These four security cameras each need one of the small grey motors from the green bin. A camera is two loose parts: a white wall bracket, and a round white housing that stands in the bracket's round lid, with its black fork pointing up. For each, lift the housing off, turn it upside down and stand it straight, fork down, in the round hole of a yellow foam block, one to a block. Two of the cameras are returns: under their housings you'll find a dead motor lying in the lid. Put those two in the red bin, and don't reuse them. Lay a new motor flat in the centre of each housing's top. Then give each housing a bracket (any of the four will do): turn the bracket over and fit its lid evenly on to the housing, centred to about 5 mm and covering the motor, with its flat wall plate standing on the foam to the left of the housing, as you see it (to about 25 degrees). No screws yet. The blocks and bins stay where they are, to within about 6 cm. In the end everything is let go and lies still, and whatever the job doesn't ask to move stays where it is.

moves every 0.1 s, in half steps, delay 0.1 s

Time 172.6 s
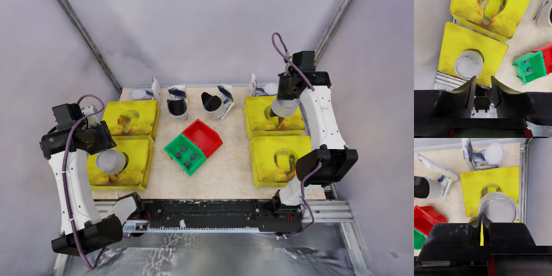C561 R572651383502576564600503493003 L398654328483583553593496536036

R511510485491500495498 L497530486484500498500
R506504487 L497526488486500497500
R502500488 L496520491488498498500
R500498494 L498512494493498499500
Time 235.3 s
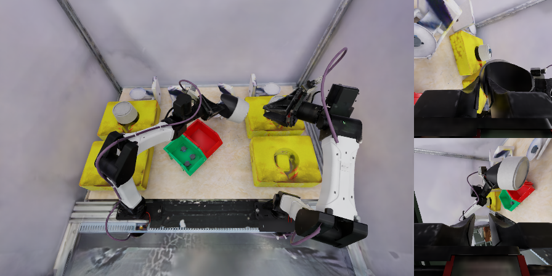C561 R544622345422525558527596496035 L511661375577516561531406485016

R501516525494502502500 L498442408475494422490
R503518523 L492448419476496430490
R502520521 L491462439482500445490
R502522521 L492476454484500455490
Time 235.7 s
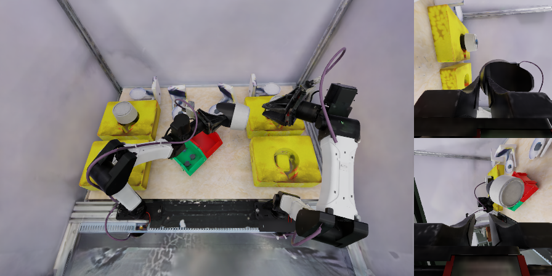C561 R543621345422523558525597495035 L512658360579502562503400499016

R501520519 L493482473489500468490
R502518516 L495484483493500477490
R503510512 L494486490497500482490
R502504506 L493490492497498486490
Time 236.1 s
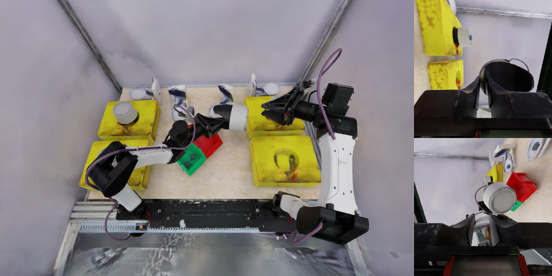C561 R543624347422525558525597492035 L512656357579496562492400504016

L493494492497498488490
L493498492498500490490
L495498493499500492490
L500494494501500493490
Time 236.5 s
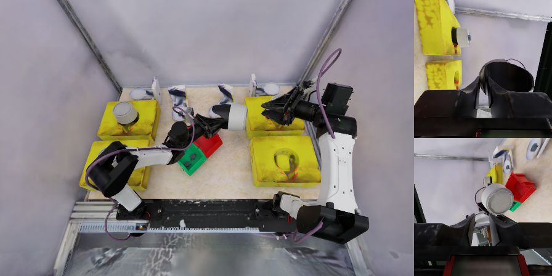C561 R543624348423525558525596492035 L511656356578495562489401505016

L501494497
hold
L500504500
L501510502
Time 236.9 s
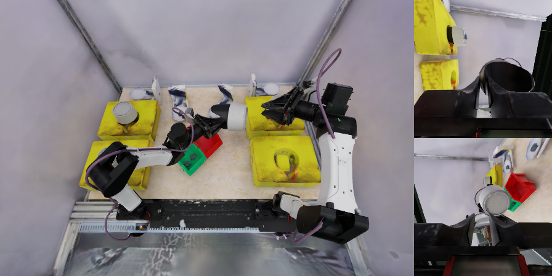C561 R543624348423525558525596492035 L511654356578491562485401504016

L501512502
L501510502
L501510502
L501510502
L501510502
L501510502
L501510502
L501508502
L501508502
L501508502
L501508502
L501506502
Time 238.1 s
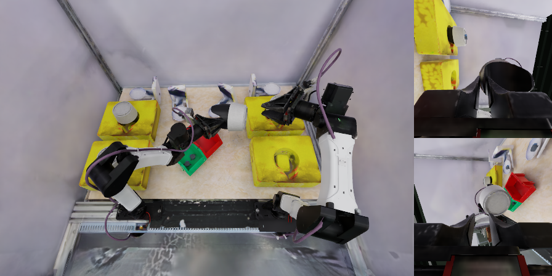C561 R543624348423525558525596492035 L511654356578491562486401504016

L501504502
L501504502
hold
hold
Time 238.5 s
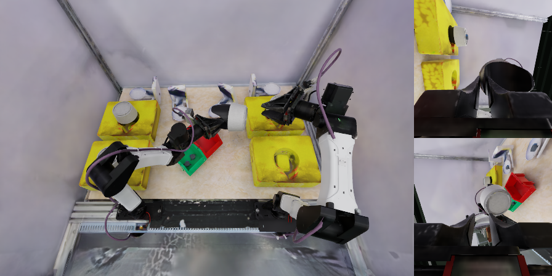C561 R543624348423525558525596492035 L511655356578492562486401505016

hold
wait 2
R499508498502508506500
R498516501506516510500
R494530502511526517500
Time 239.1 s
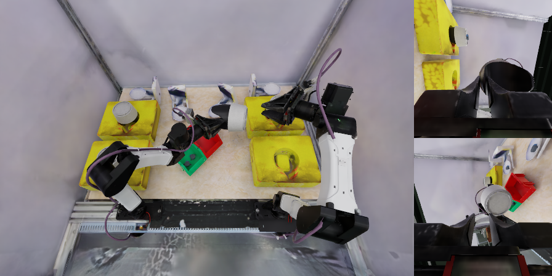C561 R543625348423524559525597492035 L511655356578493562487401505016

R493530505515534522500
R489512515516530517500
R488494524514524514500
R485484532512518508500
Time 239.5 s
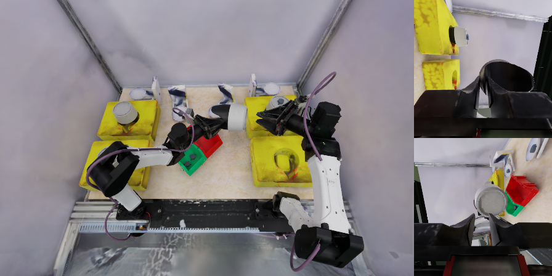C561 R540632345427517567517598494035 L511655356578493562487401505016

R482496531505516507500
R480510530500514504500
R478516530495512504500
R488518529495512504500
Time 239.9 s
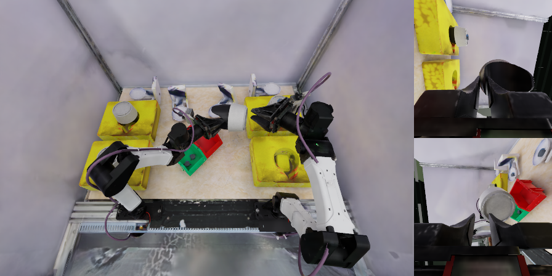C561 R535630348428513569516599498035 L511655356578493562487401505016

R490520530495512504500
R491520527495512504500
R489516522497510503500
R490514519497510503500
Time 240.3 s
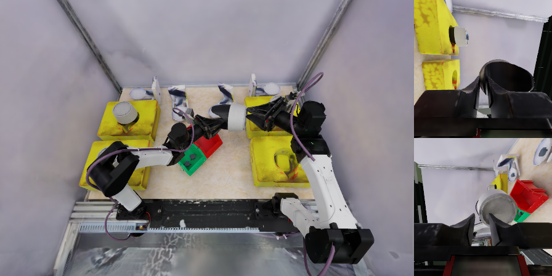C561 R532631350429514569516599496035 L511655356578493562487401505016

R492514518497510503500
R496506510499508503500
R499500503501506504500 L501498497
R499500498501504504500 L504498494
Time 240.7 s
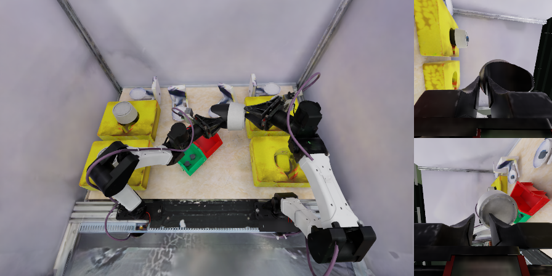C561 R530632352431514571516599496035 L510655357577493564487401505016

L504498494
L504498494
L504498494
L504498494
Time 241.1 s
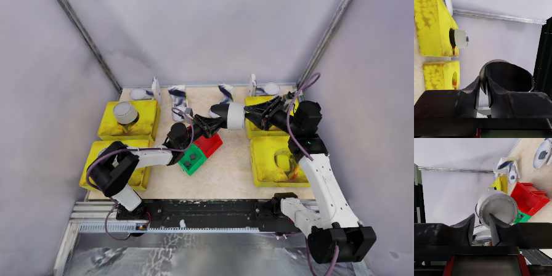C561 R530631352431514571516599497035 L510655357577492564486401504016

L504498494
L504498494
L503498497
L503498497
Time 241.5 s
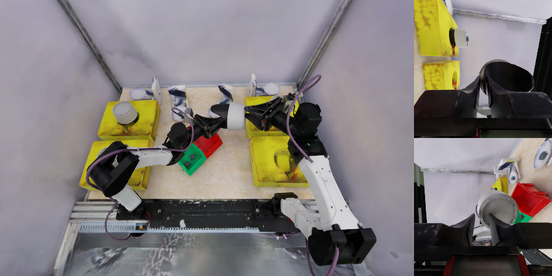C561 R531631351432513572515599497035 L510655357577492564486401504016

L503498497
L503498497
R500502500500500500465 L503498497
R500502500500500500465 L503498497
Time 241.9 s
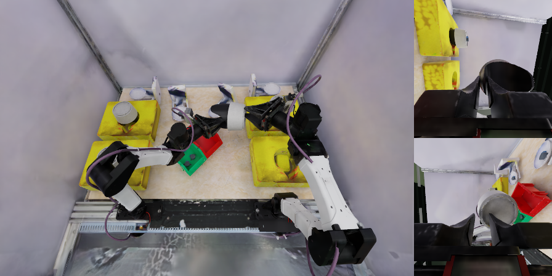C561 R531632351432512573514599497028 L510655357577492564486401505016

R500500500500500500478 L503500497
R499504498
R499504498
R499504498
R499504498
R500504500
R499504498
R499504498
R499504498
R500504500
R499504498
R500504500
R500504500
R500504500
R500504500
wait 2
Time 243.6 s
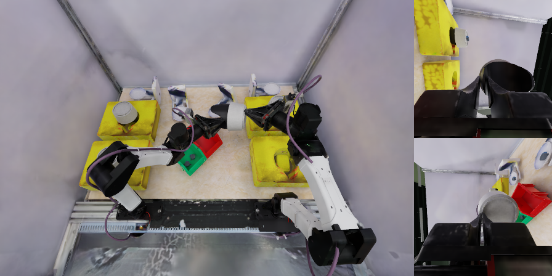C561 R531631352432512573514599497003 L511655357577493563487401505016

L501498497500502500527
L500496500499502498527
L500496500499500498525
R501488504505500502497 L491504514493494499500
R504484505507502501497 L488504518493492499500
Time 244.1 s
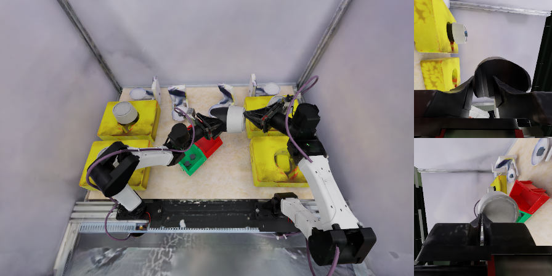C561 R530634351432515571515599493003 L513654354580491559487401503042

R504484505507502501497 L488504518493492499500
R504484505507502501497 L488504518493492499500
R501486504507502501497 L491504514493494499500
R501486504507502501497 L494504511496494500500
R520470492511500500497 L472508516
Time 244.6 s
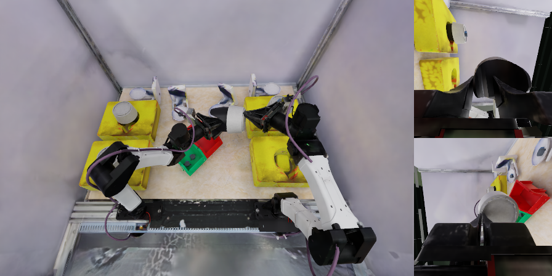C561 R530633351432515571515599494003 L512654354580491560486401504043

R540456482513500499497 L450514520498498501500
R558456473513506488497 L434518539503498514500
R566456465513512480497 L430520545510500526500
R554466461514520460497 L453548555513502549500
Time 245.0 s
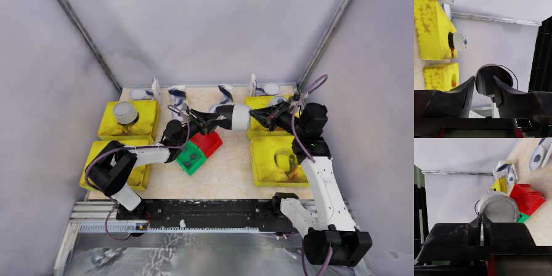C561 R537631351434514574516599496003 L505653362576491565486401502043

R545482461512528444497 L478576565512504568500
R545502463506534429497 L490588573512504579500
R558516466502540419497 L487608576507502588500
R573530462496540413497 L471636578500500592500
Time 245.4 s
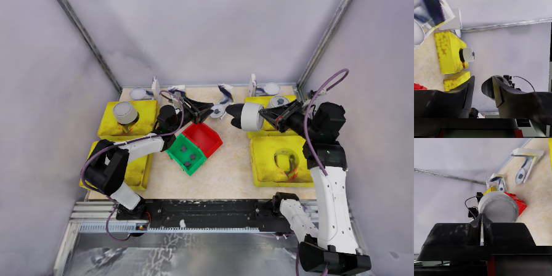C561 R543625346447520582539592502003 L498652374574500568508401491043

R587540459492540409497 L459646575495498597500
R600550447484536405497 L445646567494502597500
R607552438479532405497 L436642560491504596500
R613558427473528405497 L422636553488508595500
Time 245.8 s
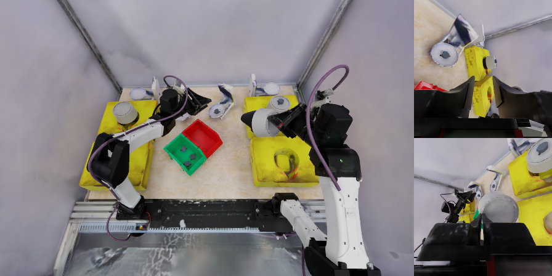C561 R551629341471539588571570492003 L493661388567524570545412487043

R616564419467524407497 L413636547485510597500
R611580412460520415497 L403632537480512596500
R608592409454516422497 L397630528478516597500
R590590419458514437497 L390624516476520596500
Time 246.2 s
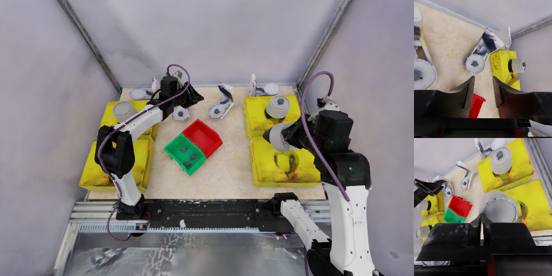C561 R564638331497557582590537478003 L482670400553547570575435486043

R573590430463512450497 L383620510471524595500
R552578458474510467497 L384610501470526592500
R536562483484508476497 L388602495468528588500
R524534495493506483497 L407592483471528578500
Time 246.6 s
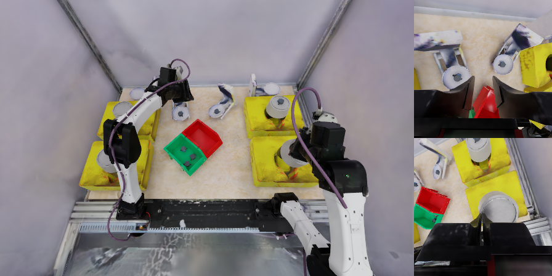C561 R572649323512567573594515471003 L468677408535567566593468483043

R519516499499504487497 L425582478474528569500
R519500499502504488497 L447584474475522551500
R519500499502504488497 L463582476480516536500
R518502497498504490497 L475574475483510522500
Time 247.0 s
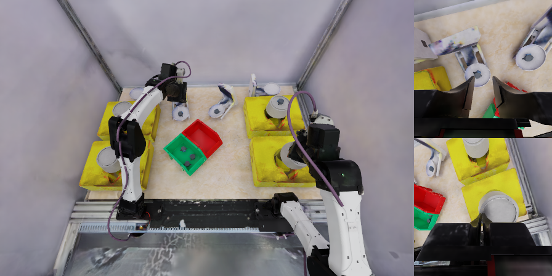C561 R573652323513568572595513471003 L458683409521578560597494475043

R517504495498504490497 L483562479484506515500
R516504496499504492497 L487560477483504511500
R511504496498504494497 L489556478485504510500
R507502497 L489556478484504509500
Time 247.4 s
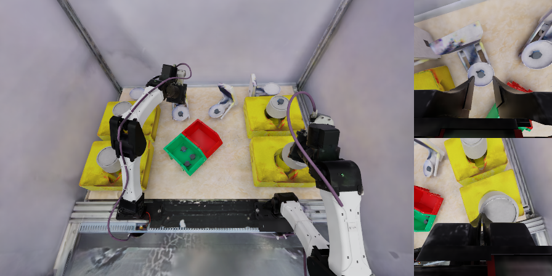C561 R574652323516568572595510470003 L457684409518579559596498473043

R504500499 L491556478484504509500
L492552480486504508500
L493542483487502505500
L495526487491502504500
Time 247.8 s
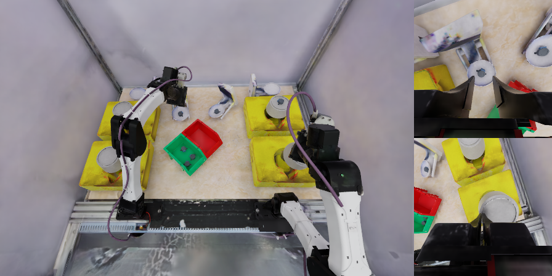C561 R575652323517567572595509469003 L456689407517582555596499472043

L498506494
L499496498
L500492500
L501492502
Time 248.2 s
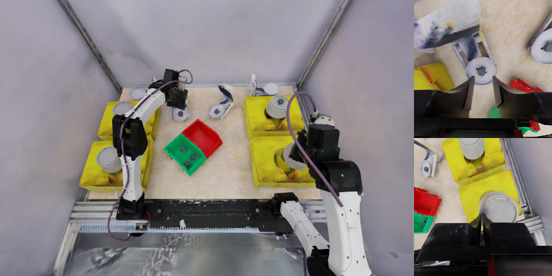C561 R575652323517567572595509469003 L456692406516584552596500471043

L501492502
L501492502
L501492502
L501492502
L503492501
L503492501
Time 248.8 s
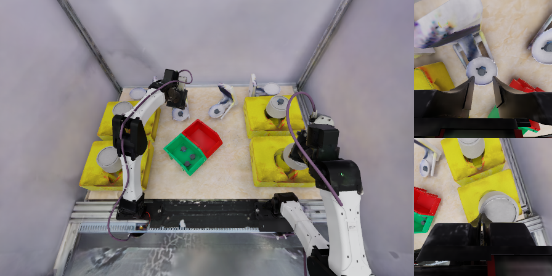C561 R575652323517568571595508469003 L455692406516584552596500471043

L501492502
L501492502
L501492502
L501492502
L501492502
L501492502
R496502510503498503497 L496498500502498499500
R494506522504496505497 L490504497504498499500
R496514532507496506497 L488520498
R496522545509496505497 L490534497
R497526536508494503497 L494534502
R494522524509492501497 L500528506506498500500
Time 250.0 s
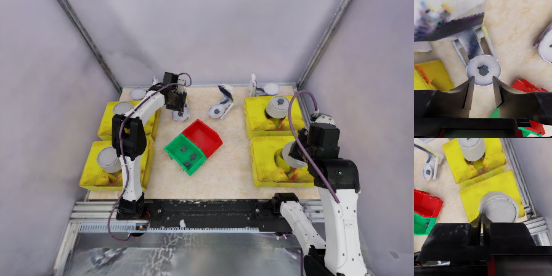C561 R575654325516567572594512468003 L453697404515585551596500472043

R495514515510492498497 L504518509508498499500
R496510510508492499497 L504516509508500499500
R496510510506494498497 L504520505
R497510510506494498497 L503522503
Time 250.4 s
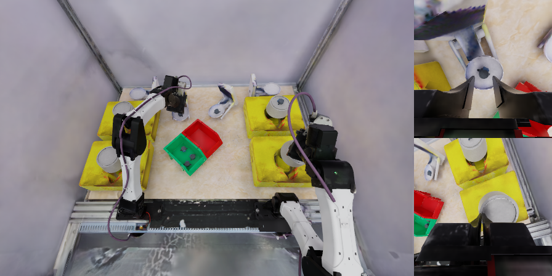C561 R575655326515565574594514469003 L453701405515584552596500472043

R497514510503494497497 L503516503
R497514508501494497497 L503516503
R497510508503494497497 L503520501
R501512508500496496497 L502520499
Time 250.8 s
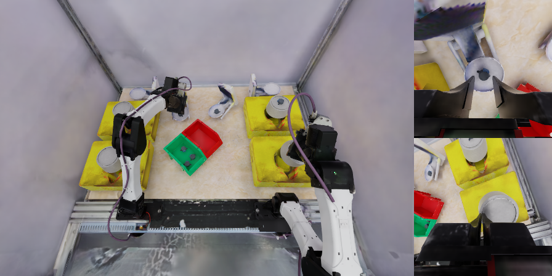C561 R575656327515565574594514469003 L454702405515583553596500472043

R504516509500498494497 L502516499
R504514509 L502514499
R504514509 L501514497
R504512509 L501512497
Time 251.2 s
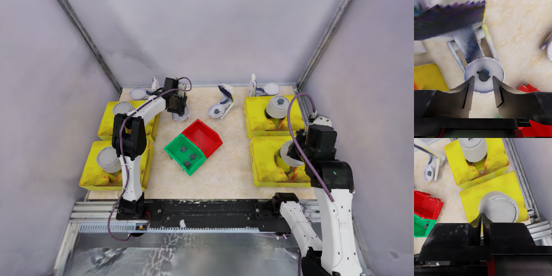C561 R575656327515565574594514469003 L454703406516583554596500472043

R504512509 L502508499
R504512509
R505510507
R502506506
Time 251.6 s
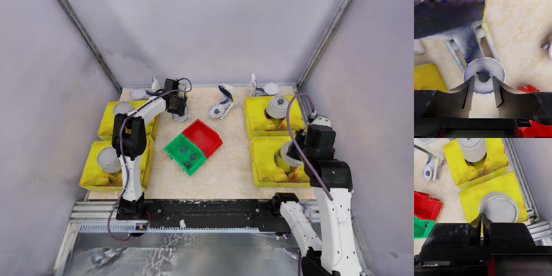C561 R575657327516565574594512469003 L454704406516583554596500472043

L501504497
L499504496
hold
hold
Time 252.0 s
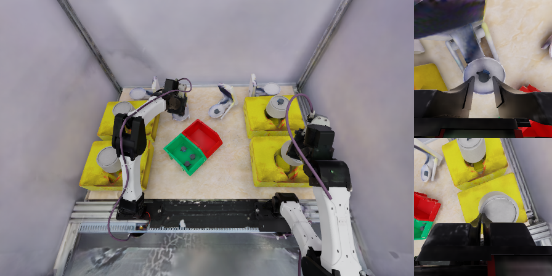C561 R576658328517565574595511469003 L454704405516583554596500472043

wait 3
R498504501494500502497
R496508506493500503497
R495512509488500503497
R494510507490500502497
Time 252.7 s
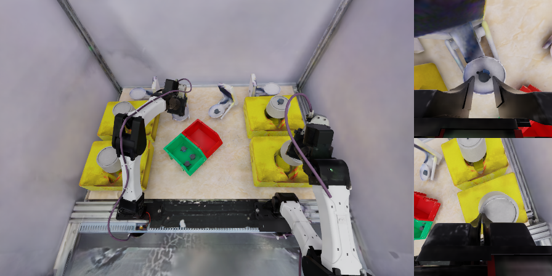C561 R575659329516566573595510470003 L453704405515583554596500473043

R496508506493502503497
R499504503494504502497
R501504502494504502497
R501506504493504503497
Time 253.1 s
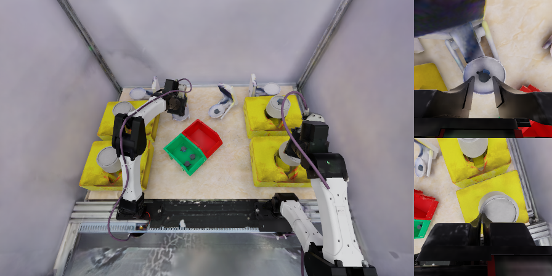C561 R575661330515570570595508470003 L453704405515583554596500473043

R500508506491504504497
R500506504493504503497
R500506504493504503497
R500506504493504503497
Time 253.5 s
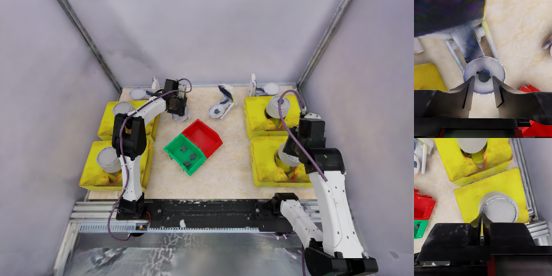C561 R575664332516574566595507470003 L453704405515583554596500473043

R500504504494504502498
R500504504493504503497
R501504504493504503497
R501504504494504502497
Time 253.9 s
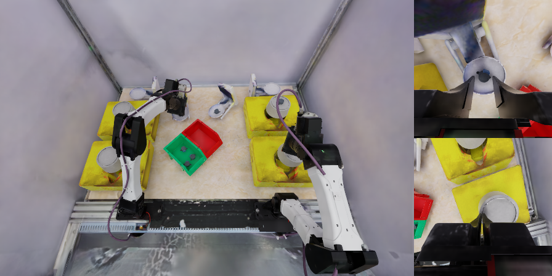C561 R575666332516577562595505470003 L453704405515583554596500473043

R501504502494504502497
R500504504494504502497
R501502502494504502497
R501506504493504503497
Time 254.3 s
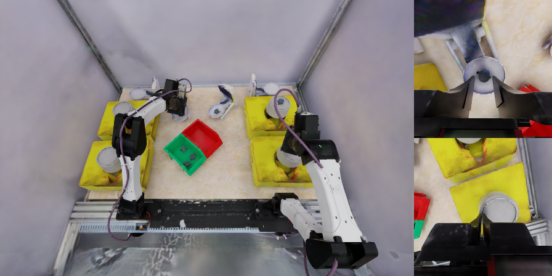C561 R575669333516580559595504470003 L453704405515583554596500473043

R501506504492504501497
R501504504493506503497
R500504504493504503497
R501504504494506502497
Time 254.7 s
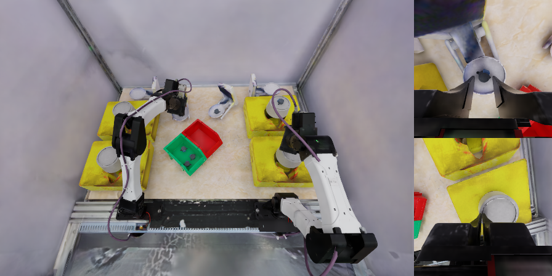C561 R575672334516583554595502470003 L453704405515583554596500473043

R501502502494506502497
R500500500500500500497
R500500500
hold
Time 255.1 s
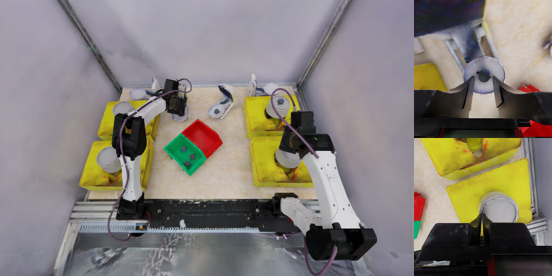C561 R575673335516583553595502470003 L453704405515583554596500473043

hold
R499500498500500500516 L500498500500500500460
R499500498500500500516 L500498500500500500460
R499500498498500501515 L500498500500500500473
R501504491 L500498500500500500476
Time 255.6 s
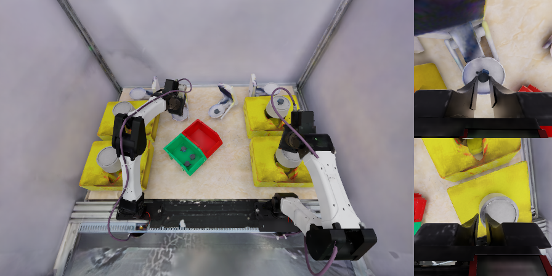C561 R575672336516582555595502470017 L453704405515583554596500472025

R500504489 L500498500500500500476
R500504489 L500498500500498500476
R500504489
R500504489
R500502494
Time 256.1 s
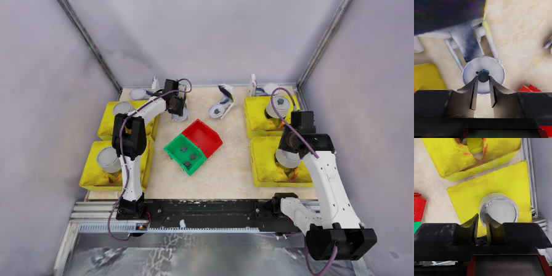C561 R575672335516583554595502470018 L453705405515583553596500473025

R498480490512500502500 L501456504504500499490
R499456486524500501500 L502414506506500498490
R495422504530496499535 L530386484502504495490
R491402525529490497535 L558366468501508491490
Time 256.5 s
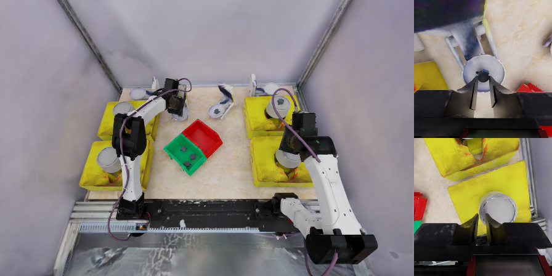C561 R575669334516580558595503470023 L453702405515584552596500473025

R485412586517486493525 L581360429496512491490
R479430636511480489500 L601366397490518491490
R475464663504480488500 L596372373487520494490
R476480673506480487500 L582374366487518499490
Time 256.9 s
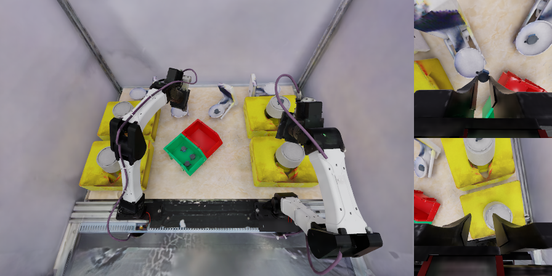C561 R572658344513576564597502477053 L464683397520584551594498466025

R475474676514482488500 L581434369480526510490
R474454678526482490500 L588492370474534521490
R469454687531480492500 L587564368464540527490
R465464688532480494500 L577612368456542535490
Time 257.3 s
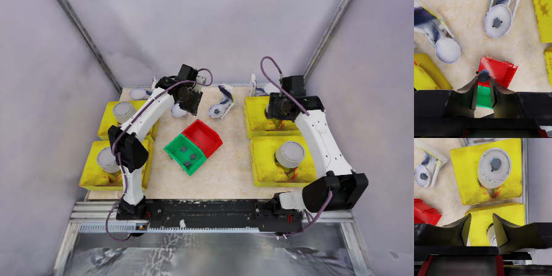C561 R569660369511577563599497487053 L479671378525587542588498453025

R465476688533482496500 L561628394461536531490
R463478687535482497500 L548630414465532527490
R463480687538482498500 L529612443475522519490
R463478687540482499500 L519592467485514510490
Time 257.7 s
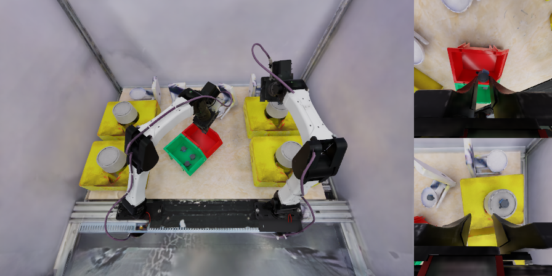C561 R565662395509571570600493493053 L490685362518595523578500437025

R465480688542484498500 L511580485491508506490
R470484689545486499500 L509578494494506502490
R478490677546490501500 L510574498496506501490
R485492667546492501500 L513576499
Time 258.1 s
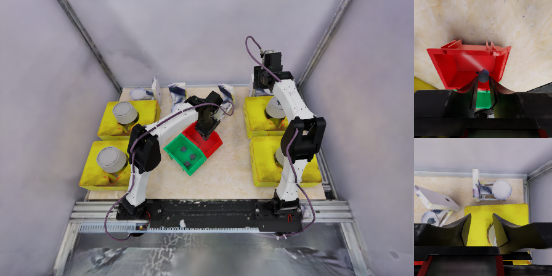C561 R562666422506562578600492498053 L490694359515597519576501435025

R494494640544494502500 L513572499
R497490622542496503500 L513572499
R498490581534498504500 L504560500496502501490
R501484556527498504500 L498548505
